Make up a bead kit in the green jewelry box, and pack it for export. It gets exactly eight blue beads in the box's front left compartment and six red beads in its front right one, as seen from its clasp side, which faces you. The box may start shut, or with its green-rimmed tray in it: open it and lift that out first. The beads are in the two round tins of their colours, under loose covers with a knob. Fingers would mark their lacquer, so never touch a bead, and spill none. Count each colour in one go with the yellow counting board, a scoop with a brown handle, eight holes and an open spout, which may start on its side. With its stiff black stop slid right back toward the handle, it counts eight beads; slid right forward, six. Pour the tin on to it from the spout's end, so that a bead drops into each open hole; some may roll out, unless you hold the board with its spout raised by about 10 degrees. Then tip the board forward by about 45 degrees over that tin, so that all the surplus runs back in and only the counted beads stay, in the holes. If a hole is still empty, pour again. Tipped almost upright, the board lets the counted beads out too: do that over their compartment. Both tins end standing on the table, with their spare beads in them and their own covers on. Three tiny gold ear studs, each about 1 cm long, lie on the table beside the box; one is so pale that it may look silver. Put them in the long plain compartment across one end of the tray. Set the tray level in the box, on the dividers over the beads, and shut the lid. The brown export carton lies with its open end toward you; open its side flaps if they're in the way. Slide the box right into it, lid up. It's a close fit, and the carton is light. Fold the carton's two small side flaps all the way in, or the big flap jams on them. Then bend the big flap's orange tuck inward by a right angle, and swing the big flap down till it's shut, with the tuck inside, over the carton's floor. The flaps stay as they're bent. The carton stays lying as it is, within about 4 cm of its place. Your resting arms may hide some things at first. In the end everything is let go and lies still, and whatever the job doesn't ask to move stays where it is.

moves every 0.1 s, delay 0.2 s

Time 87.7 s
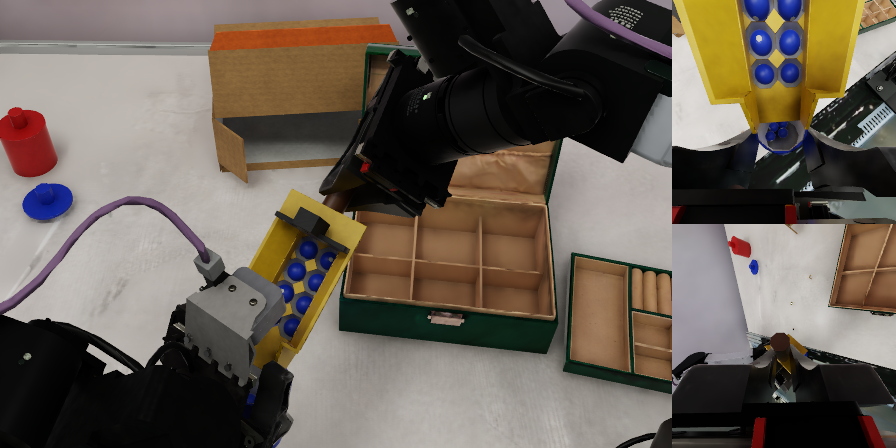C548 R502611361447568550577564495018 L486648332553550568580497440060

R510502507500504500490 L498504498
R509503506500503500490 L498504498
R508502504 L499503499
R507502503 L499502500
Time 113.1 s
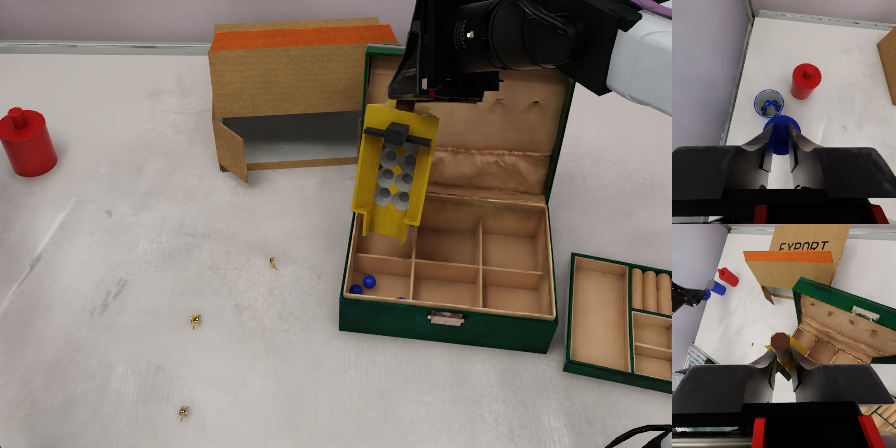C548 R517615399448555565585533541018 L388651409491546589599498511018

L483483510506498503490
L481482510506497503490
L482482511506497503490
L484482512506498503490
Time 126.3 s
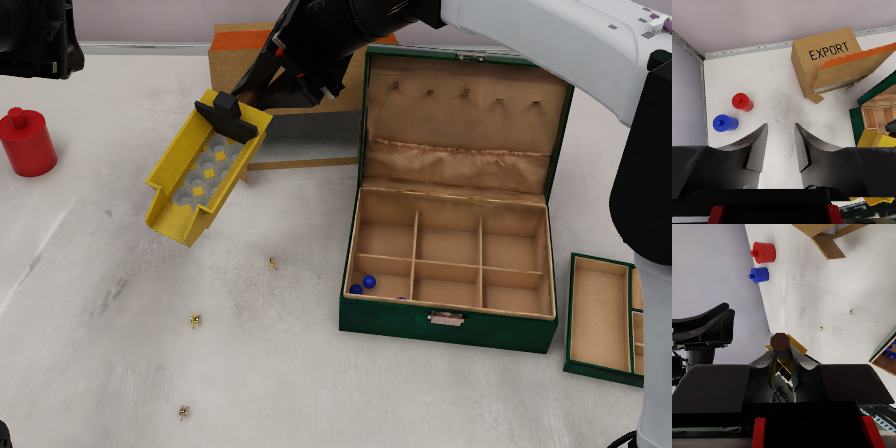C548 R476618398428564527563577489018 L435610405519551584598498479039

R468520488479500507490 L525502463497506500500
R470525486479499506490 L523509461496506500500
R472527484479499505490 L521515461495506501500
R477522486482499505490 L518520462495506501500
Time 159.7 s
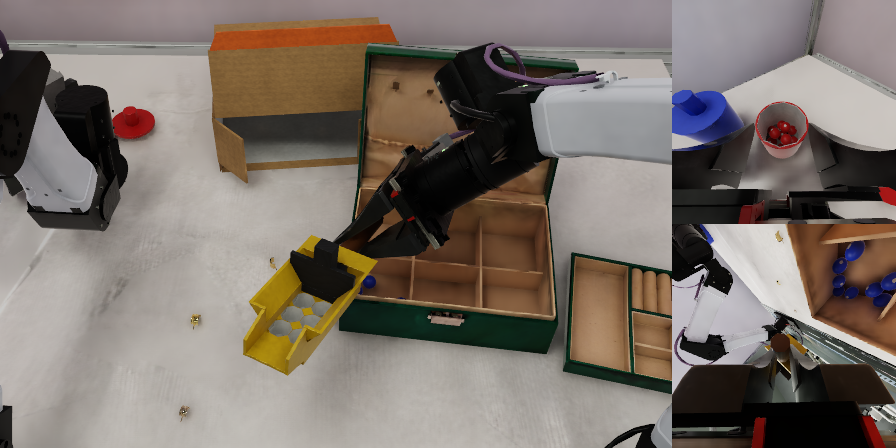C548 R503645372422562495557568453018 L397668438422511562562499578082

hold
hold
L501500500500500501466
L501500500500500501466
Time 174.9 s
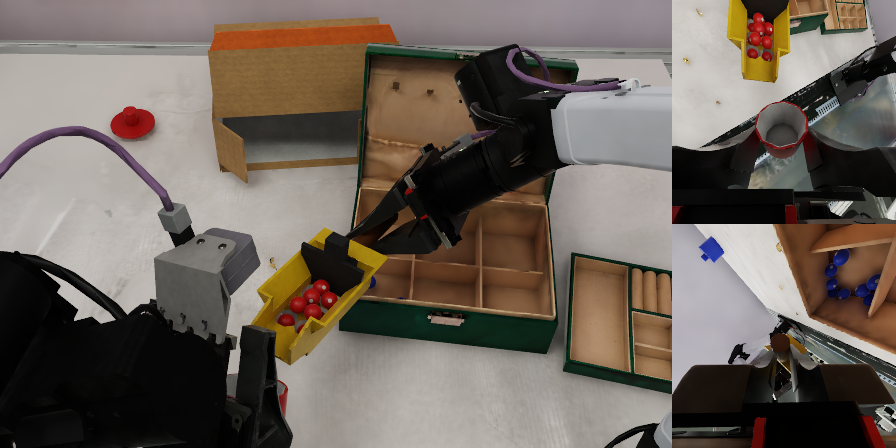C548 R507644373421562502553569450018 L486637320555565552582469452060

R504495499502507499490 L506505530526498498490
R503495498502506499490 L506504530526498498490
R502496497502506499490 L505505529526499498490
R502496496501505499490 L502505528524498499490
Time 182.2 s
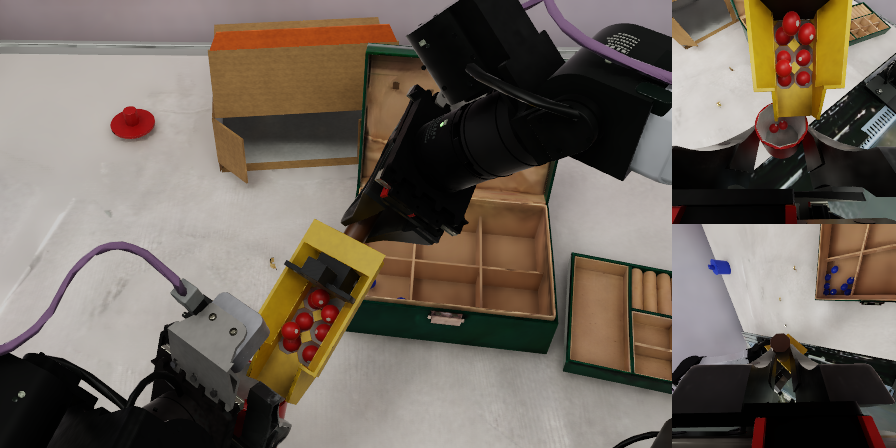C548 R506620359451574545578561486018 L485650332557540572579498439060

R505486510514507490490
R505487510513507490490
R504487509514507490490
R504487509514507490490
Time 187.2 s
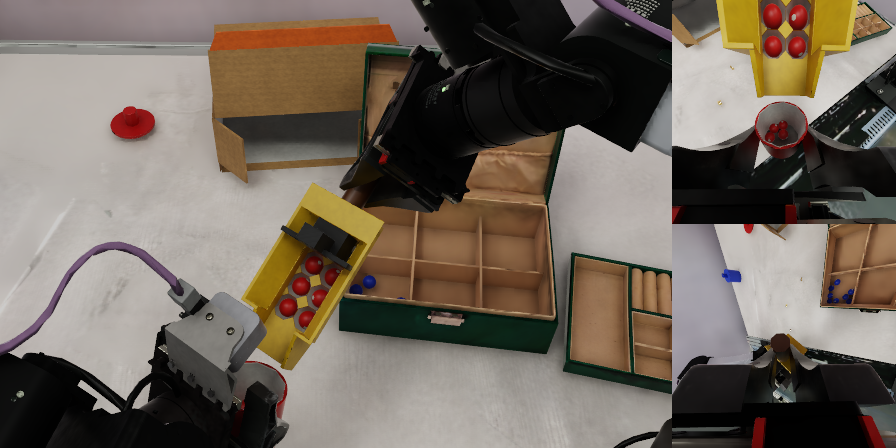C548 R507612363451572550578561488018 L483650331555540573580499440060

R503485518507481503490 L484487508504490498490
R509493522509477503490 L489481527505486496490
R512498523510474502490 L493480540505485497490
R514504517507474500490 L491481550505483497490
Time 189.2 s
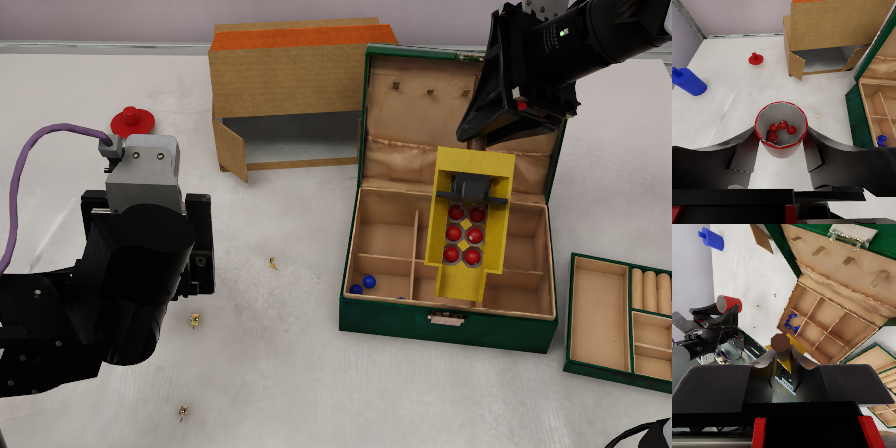C548 R534621389436570530576554535018 L458644378496525597600504503060

R506498496499485505490 L488490533508493496490
R505498495498485505490 L490489531508494496490
R503498493498485505490 L491487531509494495490
R504497495498485505490 L486488534509492495490
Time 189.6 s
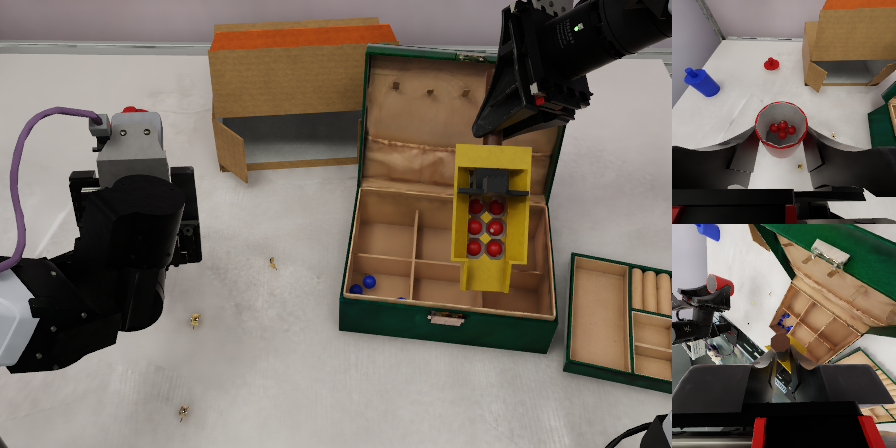C548 R538622393434570527574552542018 L451646387484523596599504516060

R504497496498485505490 L485487536509491496490
R505498496498486506490 L483484539510491495490
R505498496497486506490 L482482542511490495490
R505498497497486506490 L479484543511489496490
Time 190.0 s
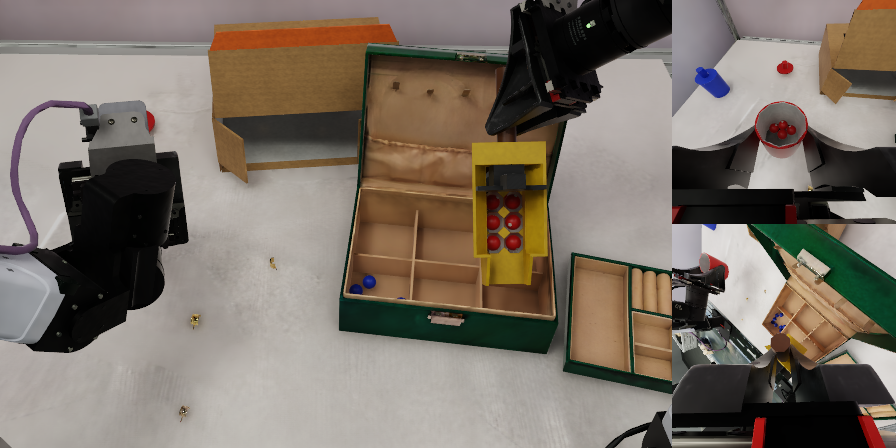C548 R542624396433571524571551549018 L444649394473522594596506527060

R502496495497488506490 L485485535510492497490
R499495492496490506490 L484486534510492497490
R497495489495492506490 L480486534511490497490
R496493490495493506490 L474487539511488498490
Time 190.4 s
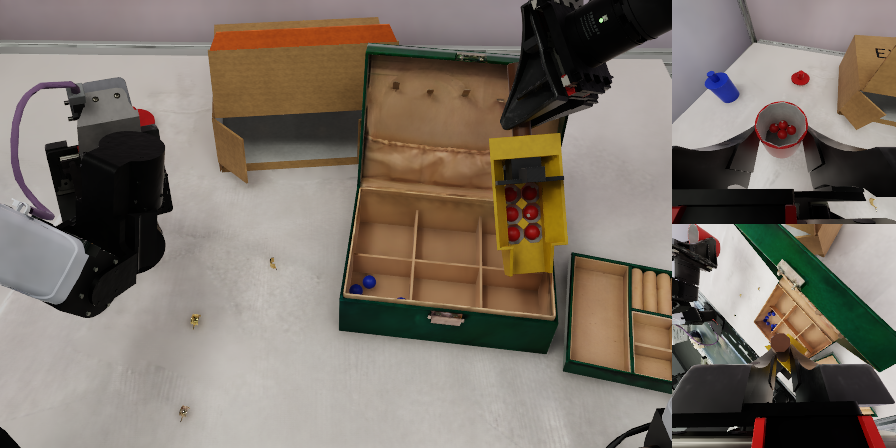C548 R546626400433571521568549554018 L436650404460520590592506540060

R496494491495494507490 L478488533510490498490
R494494491495495507490 L477489530509489499490
R492493491495497506490 L474490530509487499490
R491492492496498506490 L469492533509484499490
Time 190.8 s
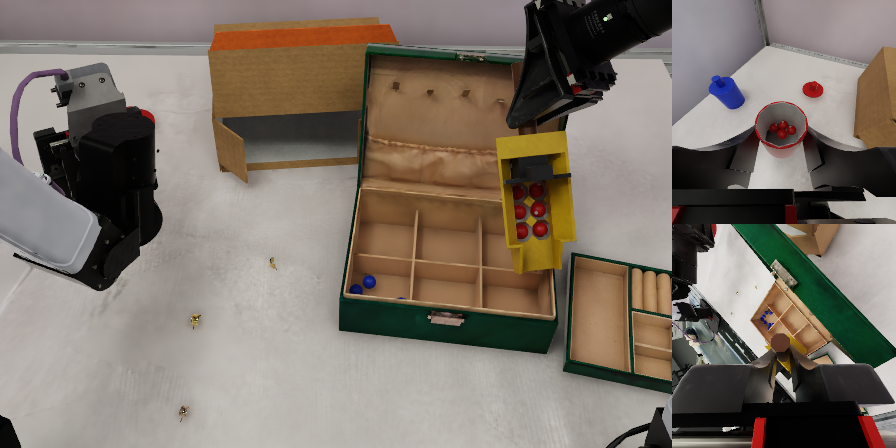C548 R548626401433572520568547556018 L427653413449517584586505551060

R490492492496498506490 L473494527508487499490
R490492492496498506490 L473495526508488499490
R490492492496498506490 L474494529508488499490
R491492491496497506490 L471495536509487499490
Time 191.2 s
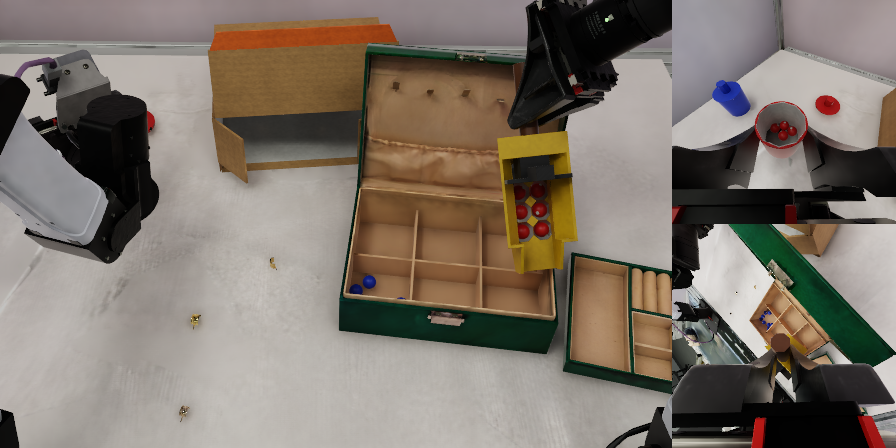C548 R548626402433572520568547556018 L418655421437515577578505563060

R491492490496497506490 L477494529508490499490
R491492490496497506490 L477497526507491499490
R491492490496497506490 L476498526507491499490
R492493491496497505490 L471500534508490499490
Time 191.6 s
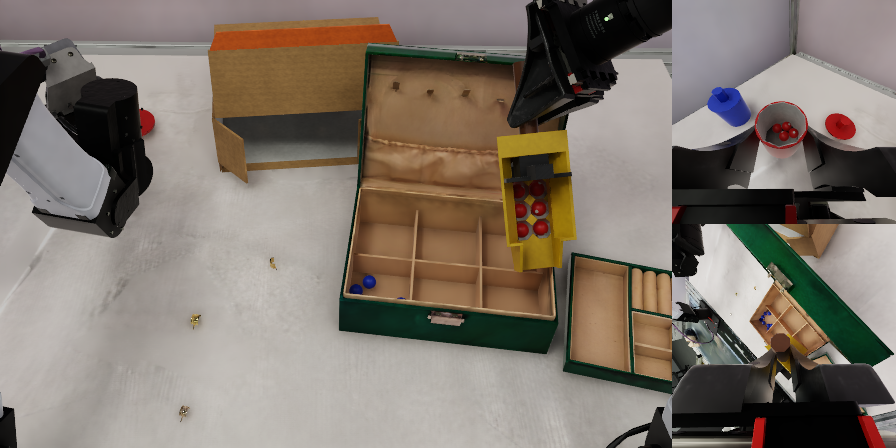C548 R548626402433571520568548556018 L410658429429513569570503571060

R494496492496498504490 L476499527507492499490
R496500494497499502490 L479500524507494499490
R498502497 L484497522509496499490
R499503499 L488494523510497499490
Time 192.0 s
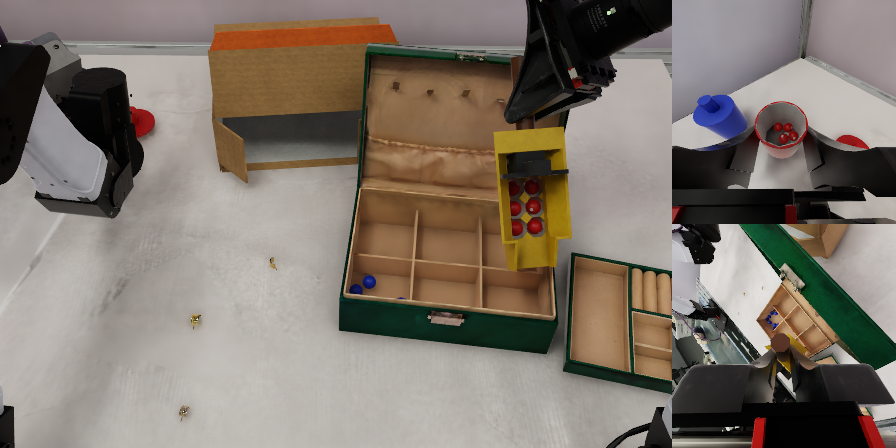C548 R546624400429569517565552555018 L402662436423512562563502578060

R501503500 L492500516508500499490
R501503500 L497503509506503499490
R501503500 L501502506505505499490
R501503500 L501502506505505499490
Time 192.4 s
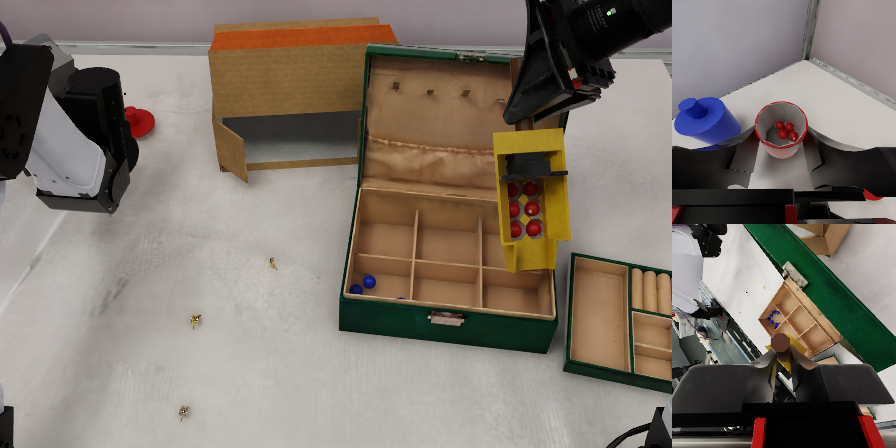C548 R546624400429569517564553555018 L399665440421511560561500579060

R501503500 L500503503504504499490
R501503500 L499505501503503500490
R501503500 L498506500503503500490
R500503500 L499504500503502500490
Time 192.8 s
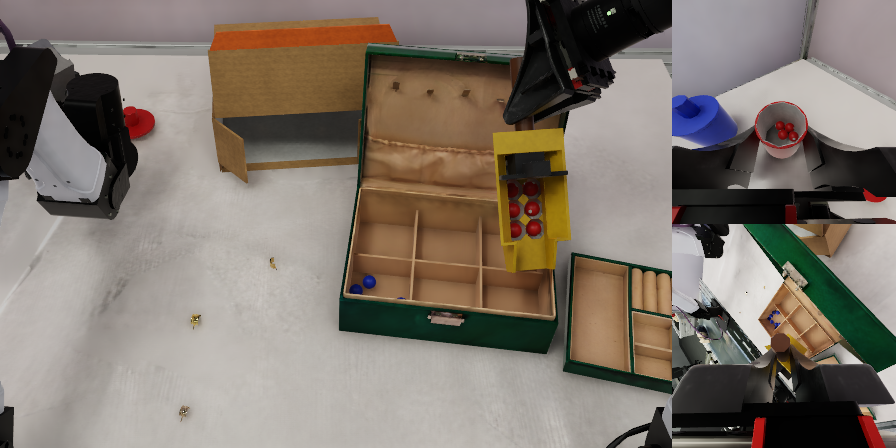C548 R546624400429569517564553555018 L399666441422510562562498578060

R500503500 L498503500
R500502500 L499500500501501500490
L499500499500501500490
hold
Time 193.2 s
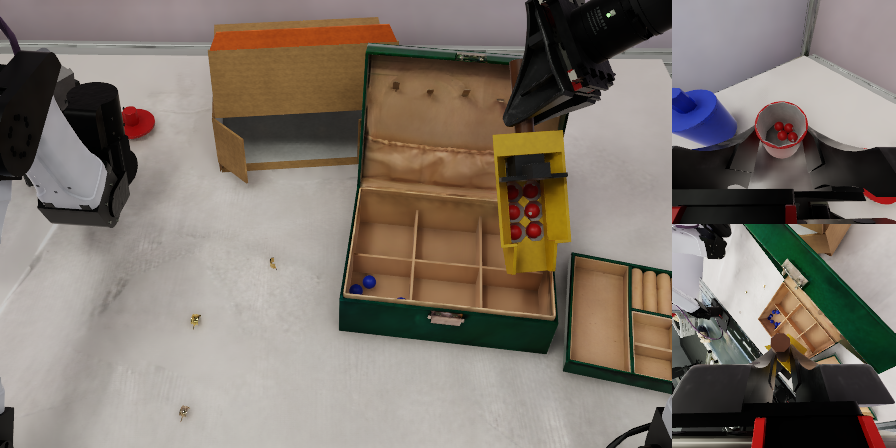C548 R546624399429569516564553555018 L399668441422510562562498578060

hold
hold
hold
hold
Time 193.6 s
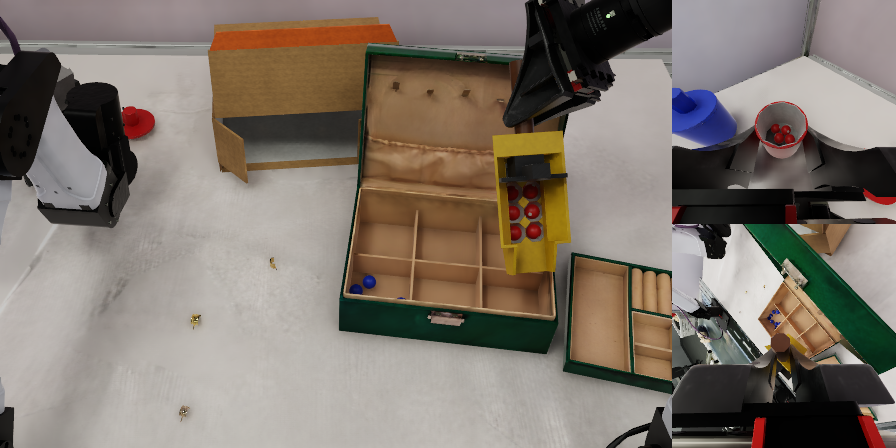C548 R546624399429569516564553555018 L399668441422510562562498578060

hold
L499500499499501500523
L499500499499501500523
L499500499499500500520
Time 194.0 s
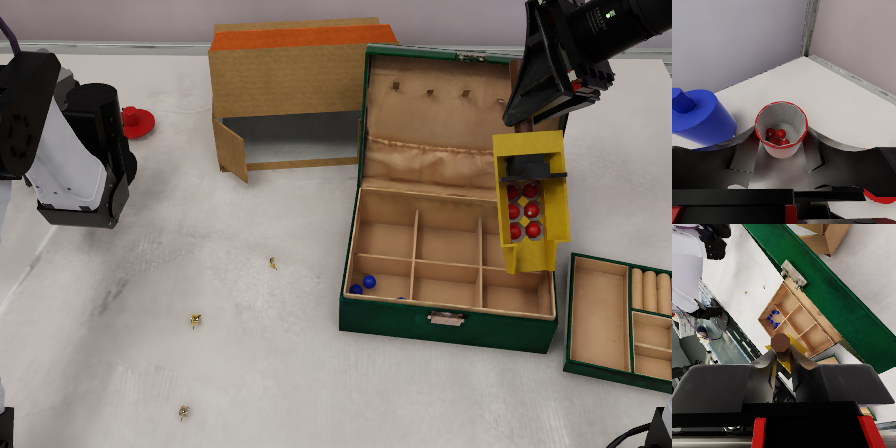C548 R546624400429569517564553555018 L399668440423510563563497578062

L501498501
L503497502
L503496503
L503496503
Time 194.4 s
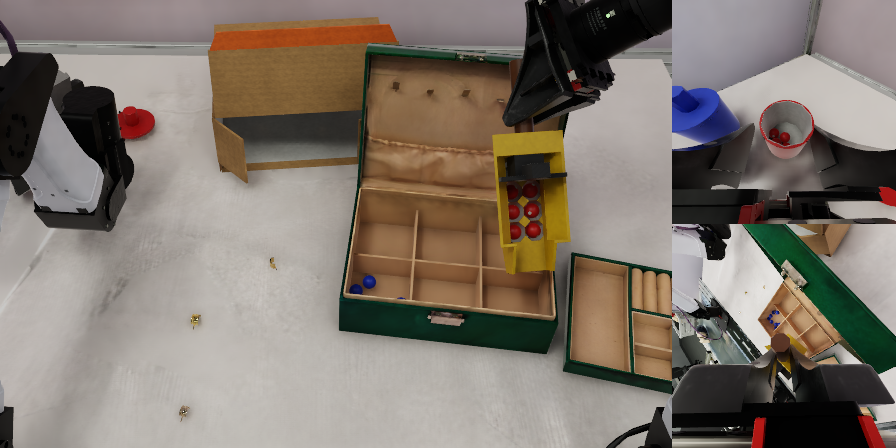C548 R546624400429569517564553555018 L398670439422511562562499578082

L503495503
L503495503
L502495503
L501494503
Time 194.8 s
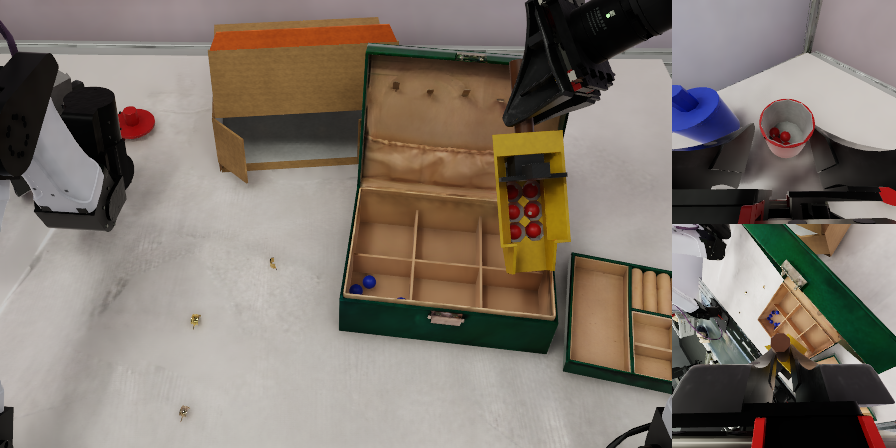C548 R546624400430569517565553555018 L398670439422511562562499578082

L500495503
L500495503
L500495503
L500496502
L500497501
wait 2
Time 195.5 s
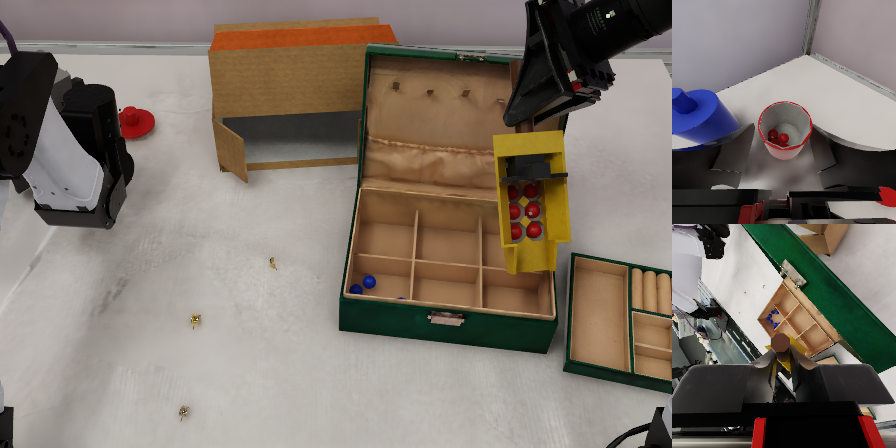C548 R546624400430569517565553555018 L398669440422511562562499578082

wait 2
R498498506505500501490 L503500493499498500500
R497496513510500502490 L506499486498496499500
R496497515514500503490 L512496478498495499500
R495494514517500504490 L519495471498495499500
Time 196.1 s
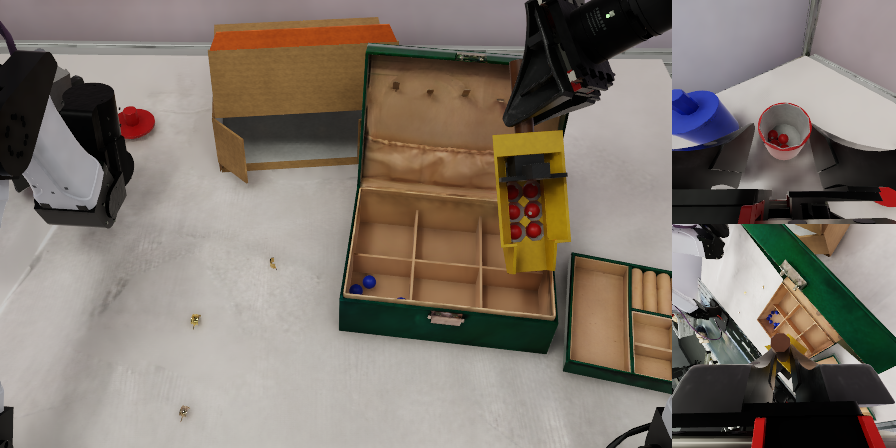C548 R546625400430569517565552556018 L398668440422510562562498578082

R496492508518499504490 L526498470496500499500
R497488504518499504490 L530501473495504499500
R498486501518498504490 L528499476491511499491
R498487500517498504490 L524496478489516499491
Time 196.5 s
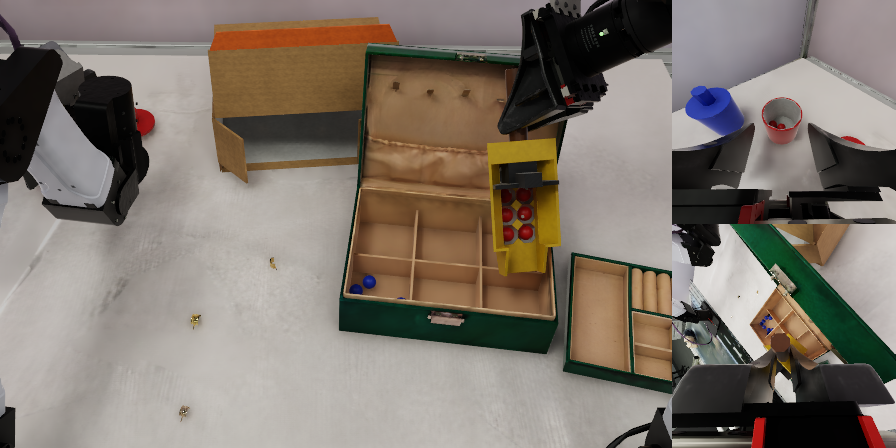C548 R546629402429566524565546561018 L407663435423511563564498577082

R498489499516498505490 L521495482487521498486
R498490498516498505490 L521495486487524497492
R499488497516498505490 L522502492486527497488
R499486497516498504490 L522511495484528498493
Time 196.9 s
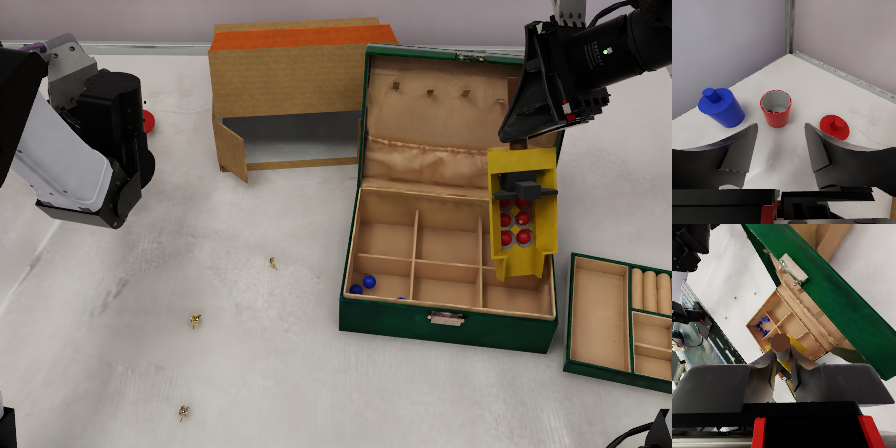C548 R546630399429564530564541565018 L414655431436516575576500565067

R499483498516498504490 L521517501483529499488
R499482498516498504490 L520520505483529500492
R500483497516498505490 L521526510483530500488
R501484497515498504490 L523527515484531499492
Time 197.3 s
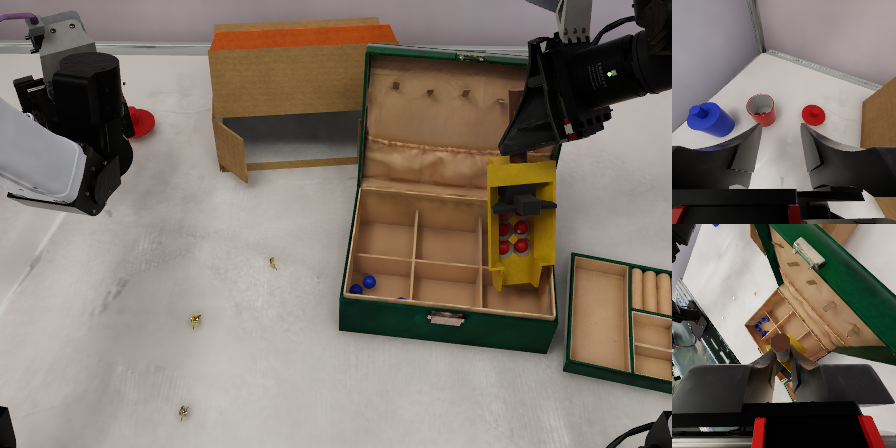C548 R545630396428561534564537568018 L420651432454523586588501547056

R501484498514498504490 L524526523487531498495
R502483500514498504490 L525527528488530497500
R502484500514498504490 L524537532488529497500
R502484500513498504490 L522548534487527498500
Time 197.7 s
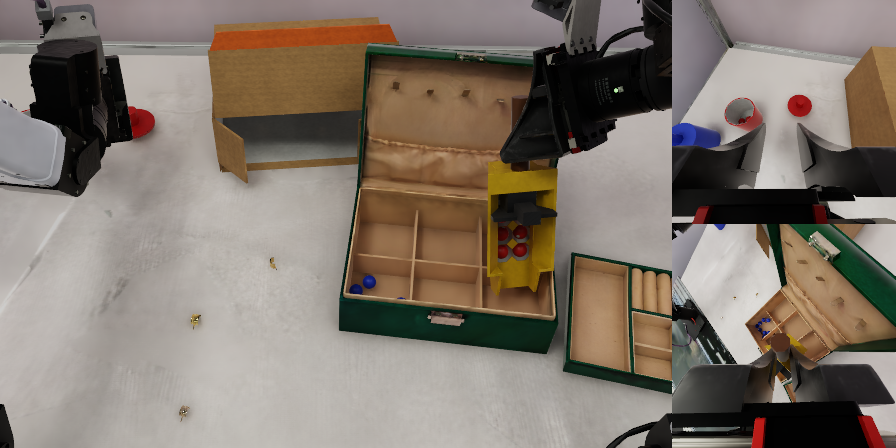C548 R545629393427557538563533570018 L424653437479532592598503522046

R502485502512498503490 L516544522489520499500
R502484502512498503490 L511538517491515499500
R502485501513498503490 L507530514493511499500
R502485499513499503490 L502517515498505499500
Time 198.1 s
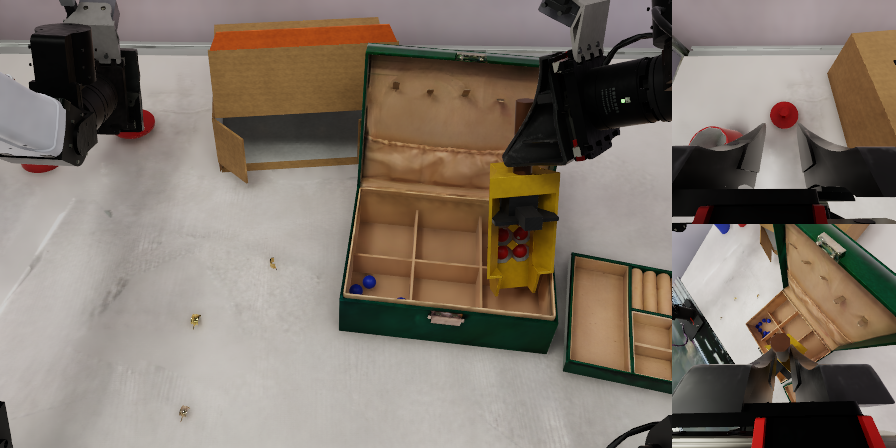C548 R545628391426554541562530572018 L430661447501541591600501498046

R502484498514499503490 L496511512501499498500
R502483499514498503490 L495513503
R502483500514498503490 L496513502
R502485500513498503490 L496514502
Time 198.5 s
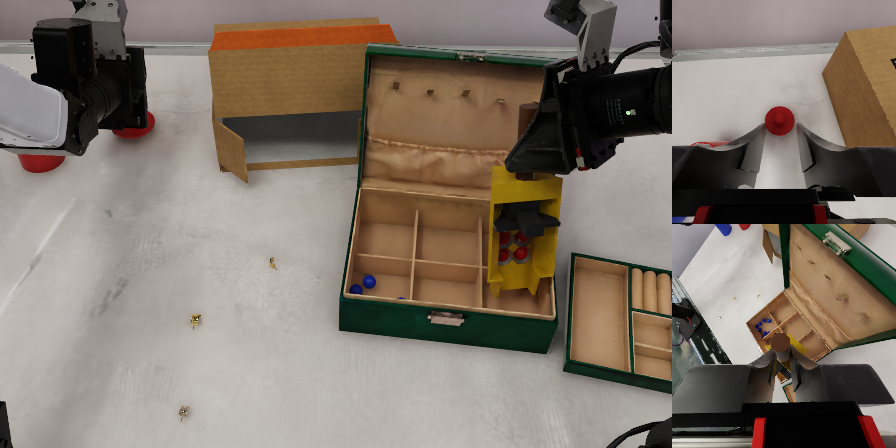C548 R546628389426552543562527574018 L431660451505540591600500494046

R502486500513498503490 L496513502
R502486499514498503490 L496513502
R503485500514498503490 L496513502
R503485500514499502490 L496513502
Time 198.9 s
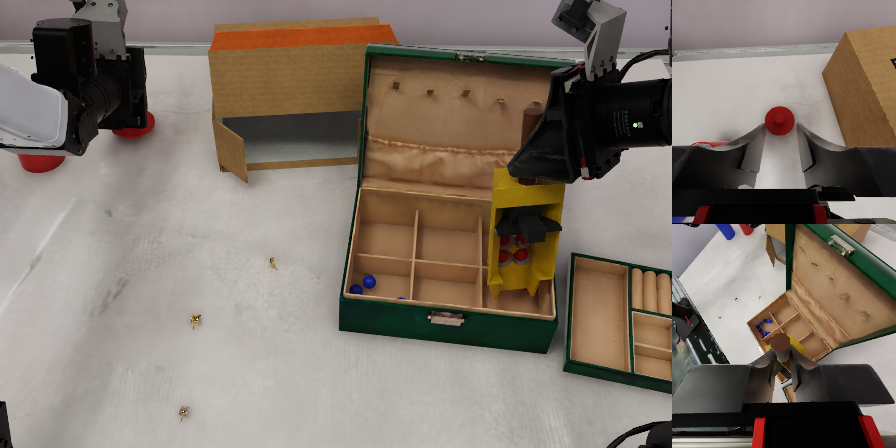C548 R546627386425548546562523575018 L431660451505540591600500494046

R503485500514499502490 L496512501
R503488501512499501490 L497507500
R503490502509499501490 L498501500
R503492504506500501490
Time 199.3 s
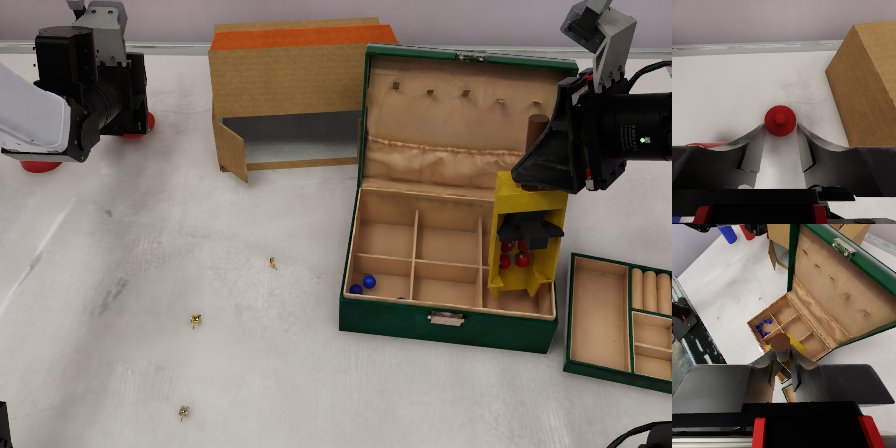C548 R546627383425545549562519576018 L430664451504541591600499496046

R503494504504500500490
R503494505504500500490
R503494505504500500490
R503494505504500500490
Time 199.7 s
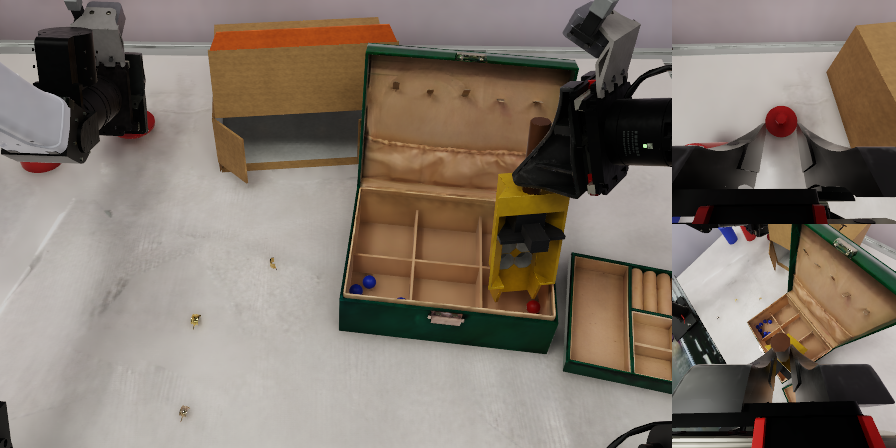C548 R546627383425544550562519576018 L430664452504540591600499496046

R503494505504500500490
R504497503499501499490
R505499502494502498490
R504495505490502498490
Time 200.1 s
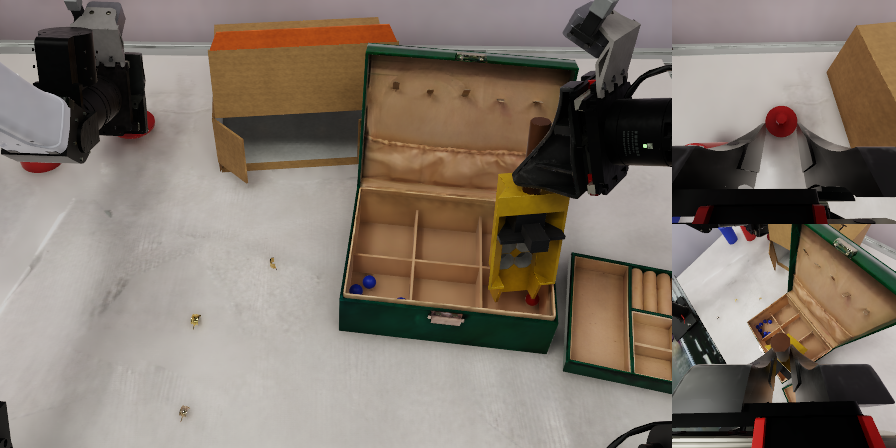C548 R546627383425544550562519576018 L430664452504540591600499496046

R504489509488502497490
R503482514489502497490
R501480514489501497490
R500481512489501497490
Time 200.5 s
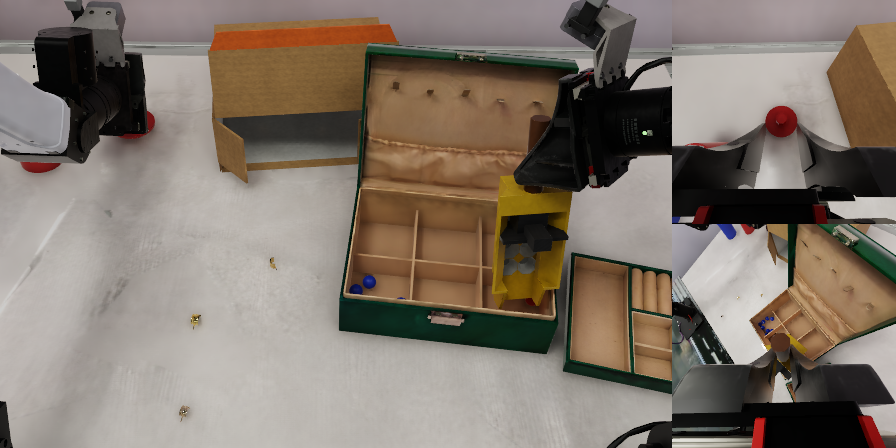C548 R547626384426550546563526574018 L430664452504540591600499496046

R500483510488501497490
R498484509489500497490
R498486507490500498490
R497488505492500498490
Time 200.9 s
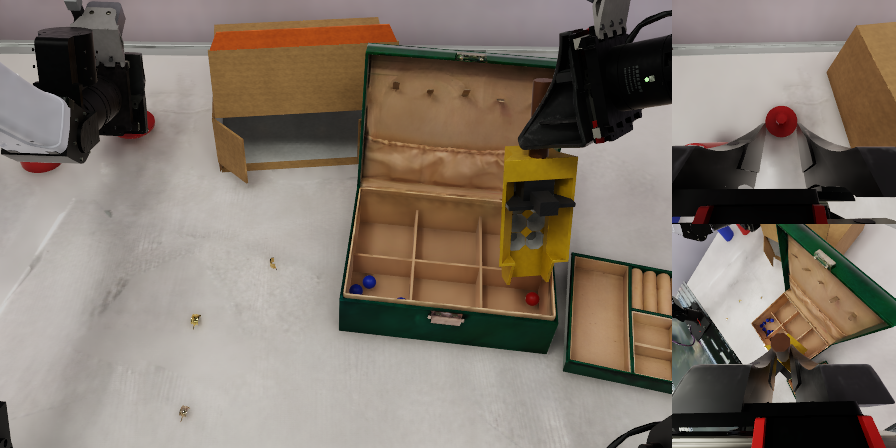C548 R548620390427555542564531570018 L430664452504540591600499496046

R498491504495500499490
R497491503498499499490
R497491505501499500490
R497490506502499500490
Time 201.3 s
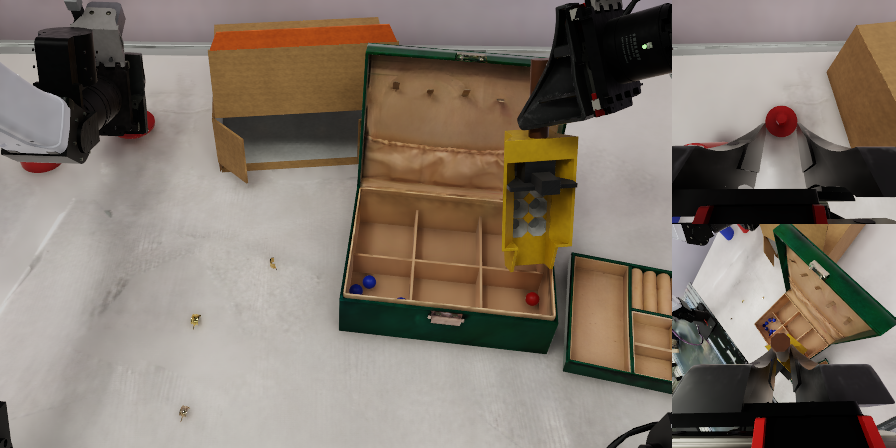C548 R547617392428558538564535568018 L430664452504540591600499496046

R496488508504498501490
R496489507504498501490
R496490506503498501490
R496491505503498501490
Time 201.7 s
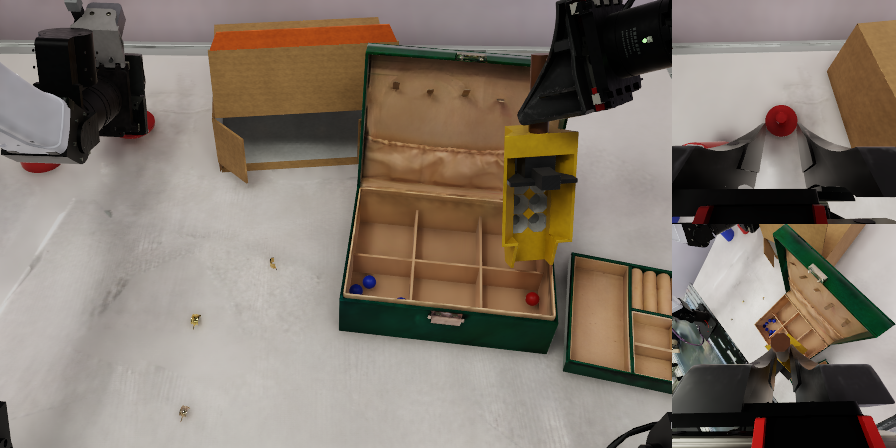C548 R547617393428558538564535569018 L430664451504541591600499496046

R496491505503498501490
R496491504503498501490
R496491504503498501490
R496492503503498501490
R497495501
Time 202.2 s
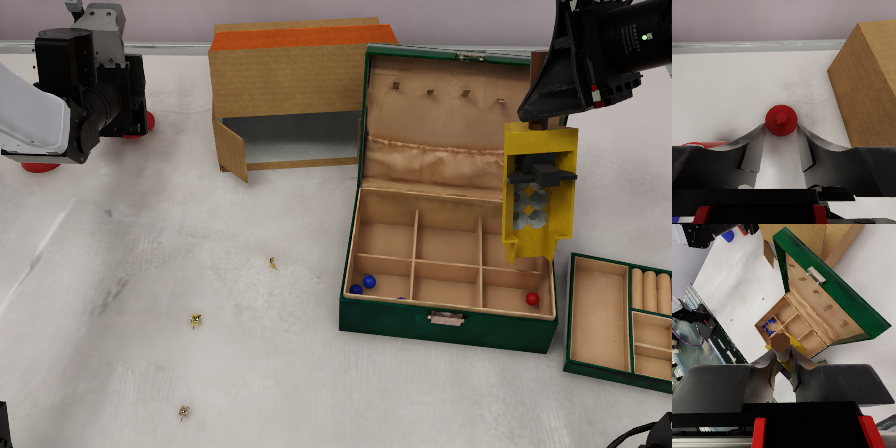C548 R547616394428557539564534569018 L430664451504541591600499496046

R497498500
R498499500
hold
hold
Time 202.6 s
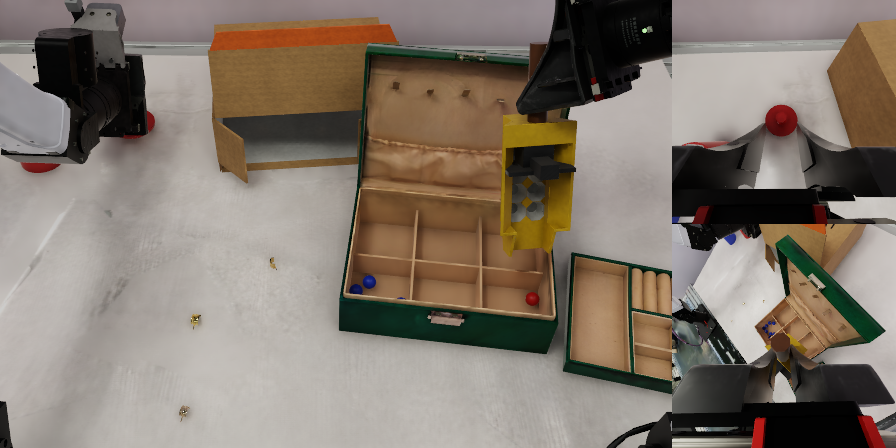C548 R547615394427556539563533570018 L430664451504541591600499496046

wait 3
L501500504
L501502509502500500500
L501504516
L502506522503500500500
L502507525504500500500
L502513522
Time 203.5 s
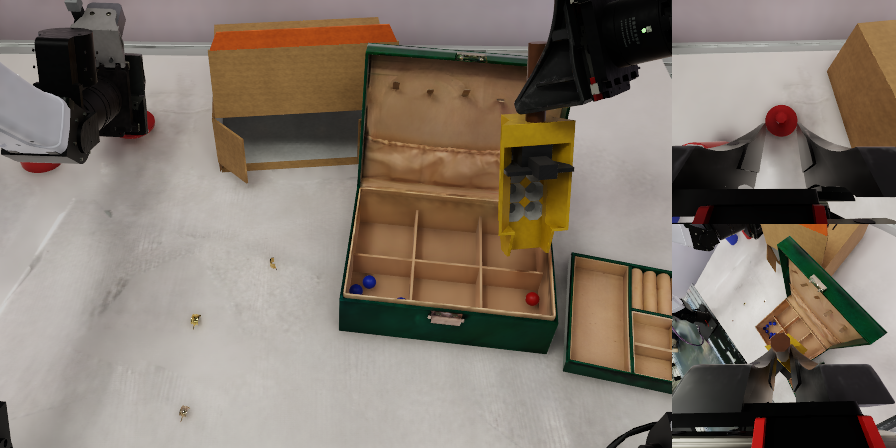C548 R546614394427556538562533571018 L430663453504540592600499496046

L502515517
L501512516
L501509514
L501509511502500500500
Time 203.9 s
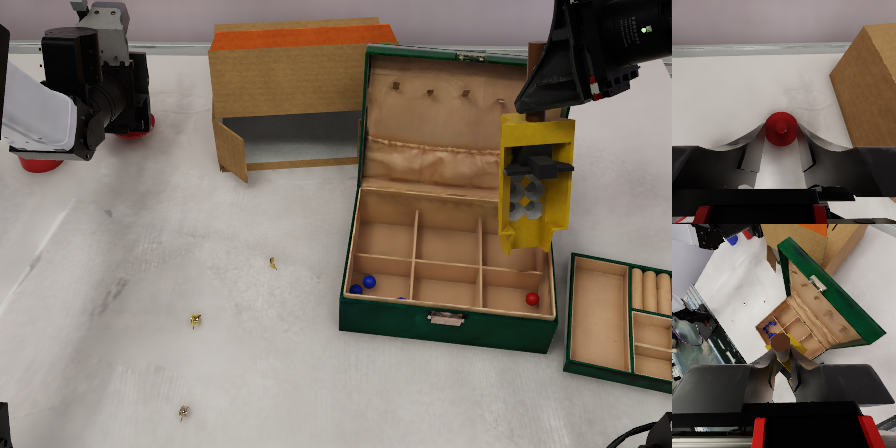C548 R546614394427556538562533571018 L430666456504540592600499496046

L501511508500500500500
L501512507
L501512507
L501512507
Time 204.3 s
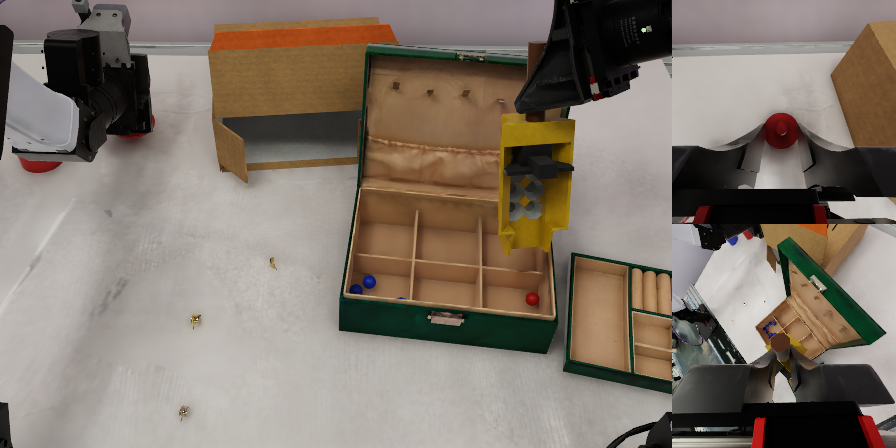C548 R546614394427556538562533571018 L430667456504540592600499496046

L501511507
L501510507
L501510507
L501510507
L501508506
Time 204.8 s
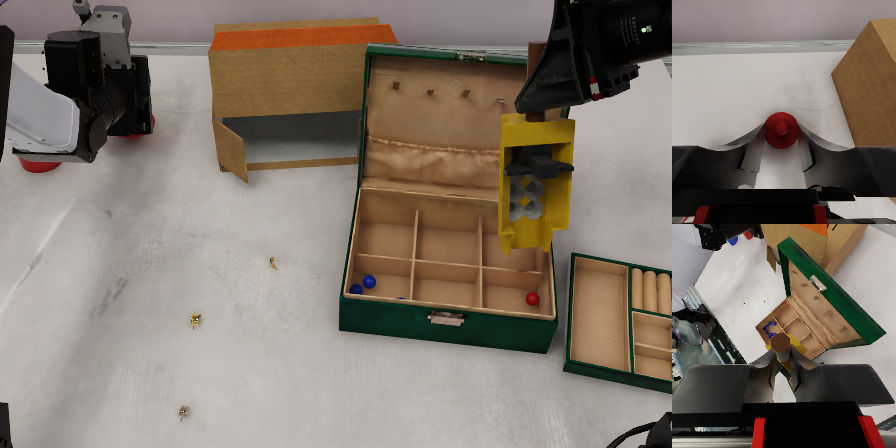C548 R546614394427556538562533571018 L430668456504540591600499496046

L501503505
L501500503
hold
hold
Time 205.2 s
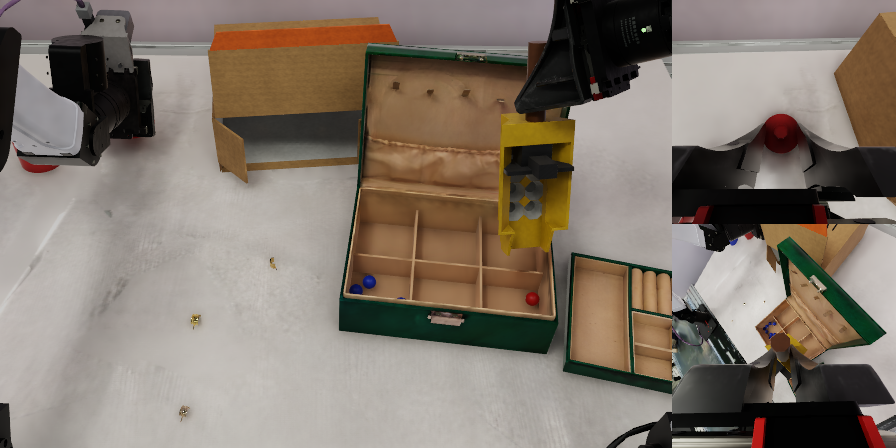C548 R546614394427556538562533571018 L430670458504540592600499496046

hold
L501500499499500500463
L500500499499500500463
L500500499499500500473
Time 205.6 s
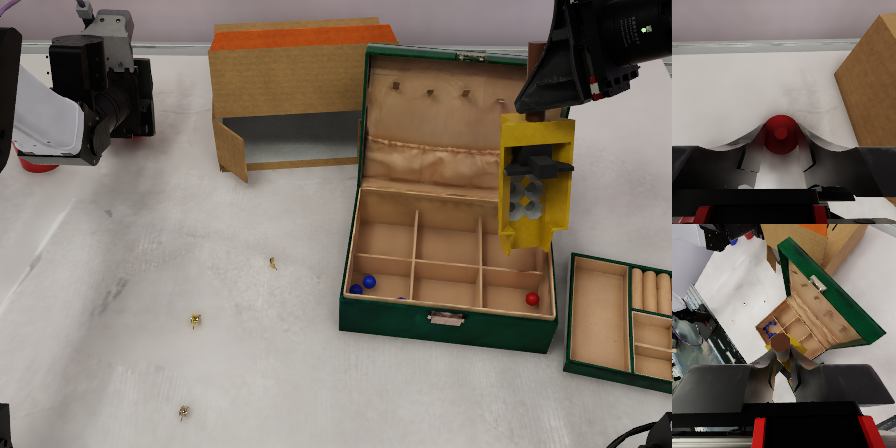C548 R546614394427556538562533571018 L430670458504540592600499496042

L500501499499500500492
L500500499499500500492
L500500499499500500492
hold
hold
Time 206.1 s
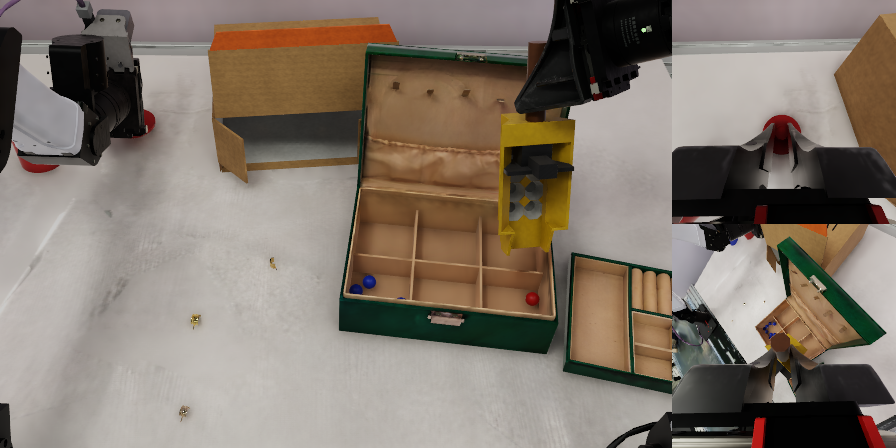C548 R546614394427556538562533571018 L430670458504540592600499496018

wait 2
L500498497497500500490
L500496494495500501490
L500483493494500501490
L500472491494500501490
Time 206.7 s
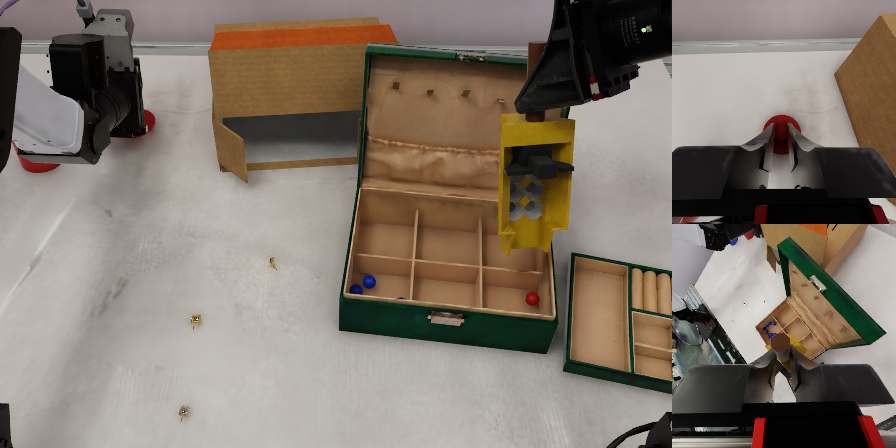C548 R546614394427556538562533571018 L430670458504541591600499496018

L499458491496500500490
L499444495
L499435501504500500490
L500433503506500500490
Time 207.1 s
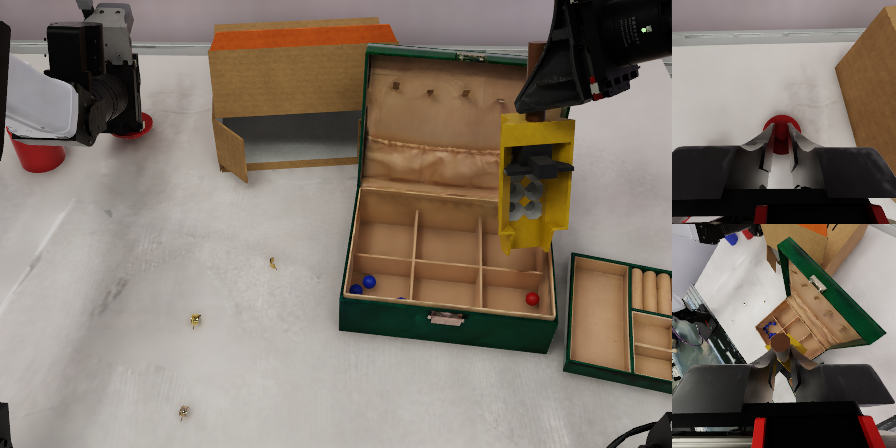C548 R546614394427556538562533571018 L430667456503548587600499497018

L500445503506500500490
L500457502505500500490
L500471503505500500490
L500477504506500500490
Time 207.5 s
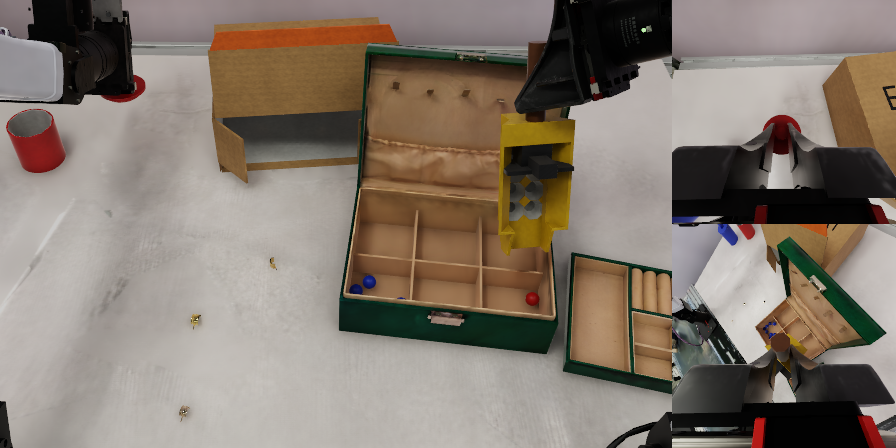C548 R546614394427556538562533571018 L430652457503546589600499497018

L500479504507500500490
L500479504507500500490
L497473502510503500490
L494467499513506501490
L484469488513506501490
L474471477512506502490
